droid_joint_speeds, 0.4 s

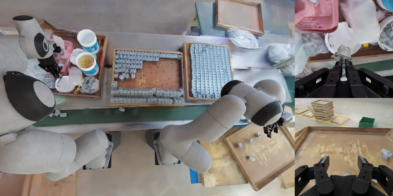R joints -41 55 -42 -94 -41 137 73, 33 -957 112, -78 -38 -51, -44 90 0, 58. L joints 32 12 -8 -122 15 116 -19, 430 467 165, -35 7 -93, -20 -98 0, 6. Camera 82 0 960, 24 -11 -96, -3 -99 10

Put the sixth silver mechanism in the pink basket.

[0.00, 0.00, 0.00, 0.00, 0.00, 0.00, 0.00, 0.32, -0.02, 0.22, 0.01, 0.34, 0.34, 0.00, 0.30, 1.00]
